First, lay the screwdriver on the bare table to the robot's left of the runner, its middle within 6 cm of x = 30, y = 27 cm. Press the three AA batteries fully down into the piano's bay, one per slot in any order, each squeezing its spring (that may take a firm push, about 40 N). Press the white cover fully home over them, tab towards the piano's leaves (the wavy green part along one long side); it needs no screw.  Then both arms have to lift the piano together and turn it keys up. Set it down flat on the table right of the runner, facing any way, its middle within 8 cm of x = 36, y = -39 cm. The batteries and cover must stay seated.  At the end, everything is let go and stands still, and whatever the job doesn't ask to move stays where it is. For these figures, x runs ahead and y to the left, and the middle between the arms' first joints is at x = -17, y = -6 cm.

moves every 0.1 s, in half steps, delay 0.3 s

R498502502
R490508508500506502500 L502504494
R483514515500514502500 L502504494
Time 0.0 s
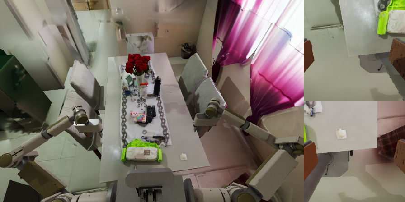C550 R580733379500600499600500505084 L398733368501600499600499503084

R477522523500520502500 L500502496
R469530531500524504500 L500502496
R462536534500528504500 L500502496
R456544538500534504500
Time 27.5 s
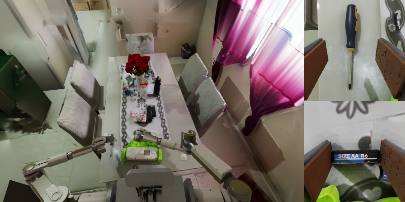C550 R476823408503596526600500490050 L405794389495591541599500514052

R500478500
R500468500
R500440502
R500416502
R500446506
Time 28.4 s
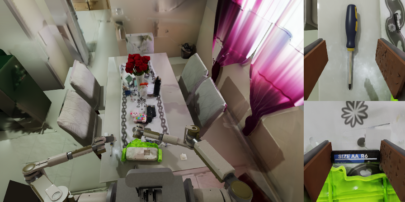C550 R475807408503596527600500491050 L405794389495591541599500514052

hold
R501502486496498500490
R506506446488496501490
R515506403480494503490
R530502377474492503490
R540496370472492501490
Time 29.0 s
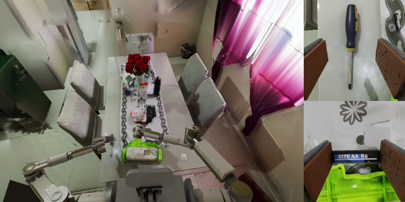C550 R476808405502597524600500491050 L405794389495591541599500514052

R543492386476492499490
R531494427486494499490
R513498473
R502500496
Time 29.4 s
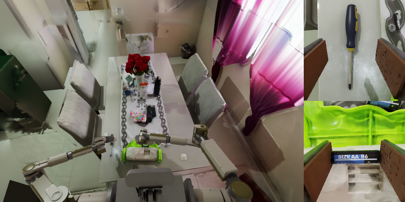C550 R481808382500600507600500496050 L405794389495591541599500514052

hold
hold
hold
R500506502
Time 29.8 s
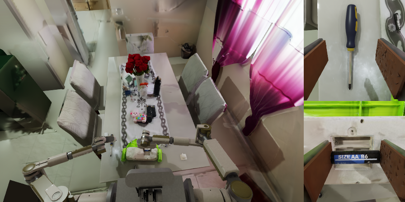C550 R485807372500600500600500499050 L405794389495591541599500514052

R502520506
R500524506
R500512502
hold
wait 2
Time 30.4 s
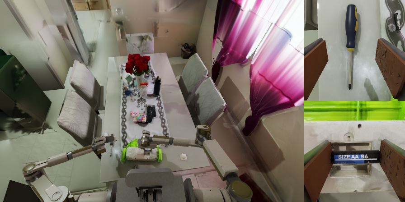C550 R486810374501600500600499499050 L405794389495591541599500514052

hold
R498500500
R496502500500502500490
R496502500
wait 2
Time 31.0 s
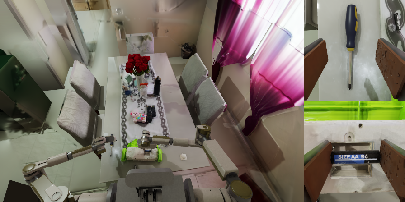C550 R485811373501600500600499499050 L405794389495591541599500514052

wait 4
R498502502
R498502502
hold
R500500500500500500514
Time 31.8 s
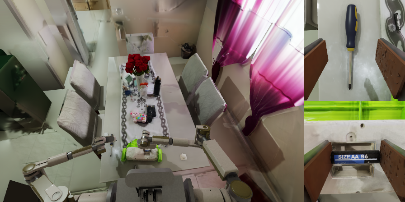C550 R485811374501600500600499498050 L405794389495591541599500514052

R500500500500500500507
hold
hold
hold
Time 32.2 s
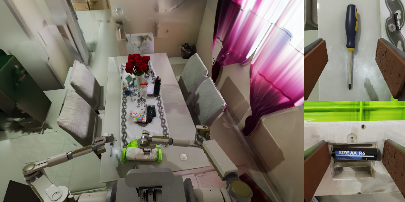C550 R485811374501600500600499498058 L405794389495591541599500514052

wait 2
R500482500
R500464500
R500474504
R500492502
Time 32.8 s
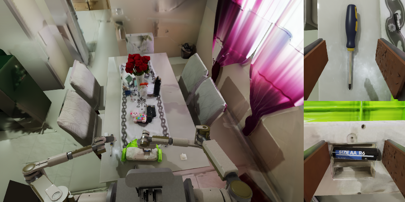C550 R485811374501600500600499498057 L405794389495591541599500514052

hold
hold
hold
R508502490500500500473
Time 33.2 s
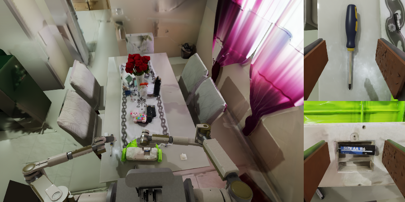C550 R484806374501600501600499498057 L405794389495591541599500514052

R515502481500500500473
R519504479500500500490
R513504483
R506502492500500500469
R502500498500498500469
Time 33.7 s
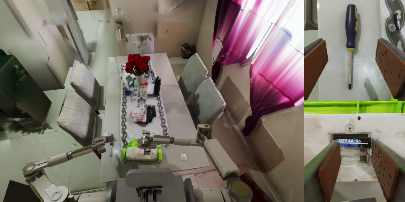C550 R486807371500600500600500498032 L405794389495591541599500514052

R500500500500500500490
hold
hold
hold
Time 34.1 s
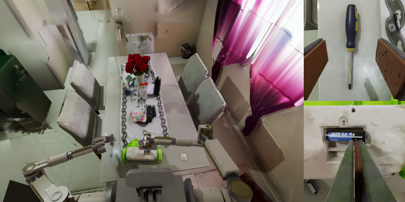C550 R487807370500600501600500498000 L405794389495591541599500514052

R500506500
R500512500
R500512500
R500510500
R498506500
R494504500
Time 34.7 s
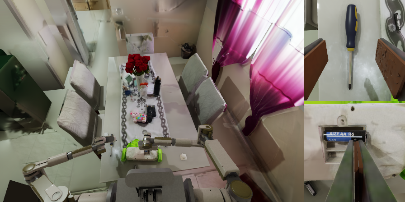C550 R487808369501600501600499498000 L405794389495591541599500514052

R492506502
R492504502
R492504500
R494506502
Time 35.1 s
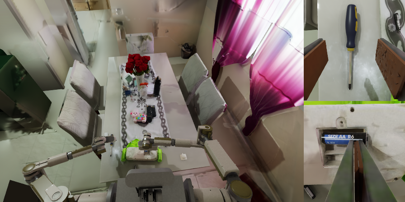C550 R487810370501600501600499498000 L405794389495591541599500514052

R494506502
R494506502
R494504502
R492504500
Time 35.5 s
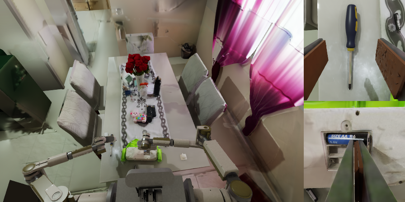C550 R486811371501600501600499498000 L405794389495591541599500514052

R492504500
R494504500
R494504500
R492504500
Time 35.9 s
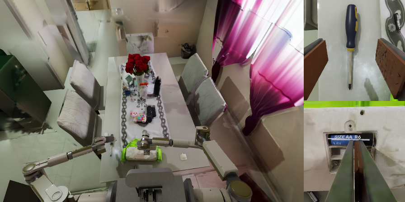C550 R484812371501600501600499498000 L405794389495591541599500514052

R496504500
R498504500
R500504500
R500504500
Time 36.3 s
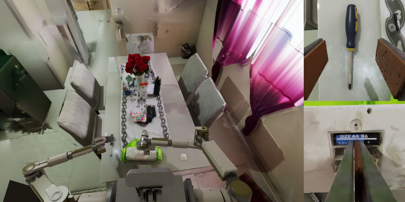C550 R483813370501600501600499498000 L405794389495591541599500514052

R500504500
R500504500
R500488500
R500472500
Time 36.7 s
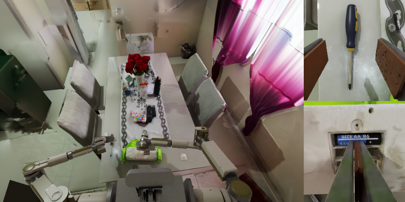C550 R483813370501600501600499498000 L405794389495591541599500514052

R504468500500500500540
R510470502500500500540
R508474502500500500540
R502478502500500500521
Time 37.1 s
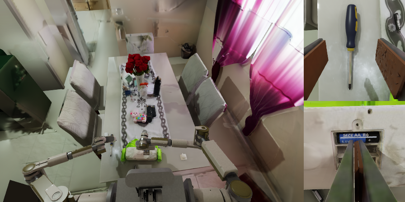C550 R482810371501600501600499498008 L405794389495591541599500514052

R500486502500500500508
R500496502
hold
hold
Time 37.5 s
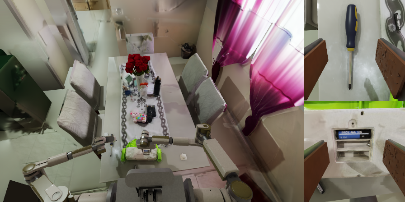C550 R483806371501600501600499499059 L405794389495591541599500514052

R500502508
R499508532500504500500
R497514558500510500500
R498516578498514498500
R504516592498516498500
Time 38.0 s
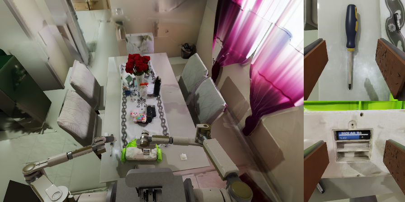C550 R484806372501600500600499498060 L405794389495591541599500514052

R510512595500518500500
R514510591502518500500
R516506581502516500500
R515504561502512502500
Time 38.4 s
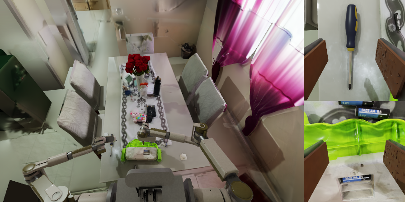C550 R485809390502600499599498487060 L405794389495591541599500514052

R510502535502508500500
R505500512
hold
hold
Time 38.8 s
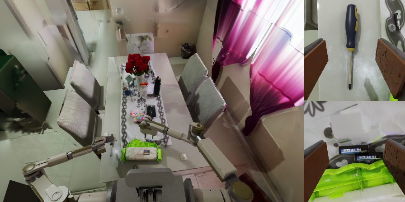C550 R488811406501600501597499476060 L405794389495591541599500514052

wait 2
R496512498500496500500
R494522494500492500500
R494526490500492500500
R494526490500492500500
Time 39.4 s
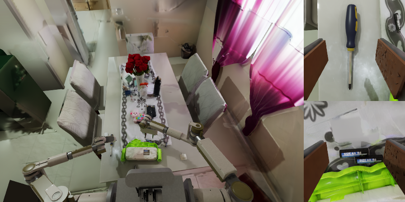C550 R488811406501600501597499476060 L405794389495591541599500514052

R496518492
R498516494
R498524494
R498524492
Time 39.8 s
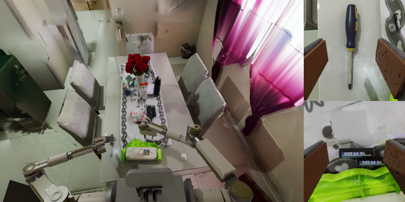C550 R487815405501600501598499481060 L405794389495591541599500514052

R500520492
R500520494
R498516496
R498512496
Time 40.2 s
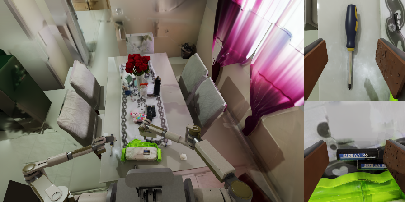C550 R487820403501600500598499482060 L405794389495591541599500514052

R500506496498500500480
R500502498498500500480
R500500500500500500491
R500500500500500500491
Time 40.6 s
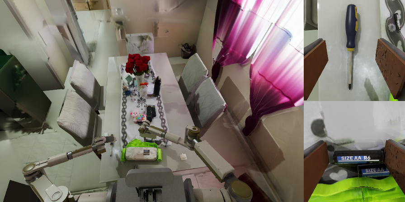C550 R486823403501600500598499482055 L405794389495591541599500514052

R500500500500500500491
R502498506
R503494512
R503478514
R501464514
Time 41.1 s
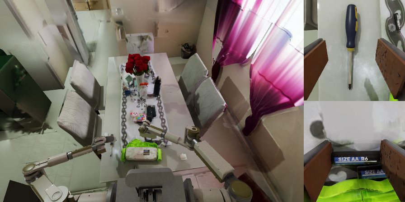C550 R487823403501600500598499482050 L405794389495591541599500514052

R500452510
R500444504
R500442504
R502440504
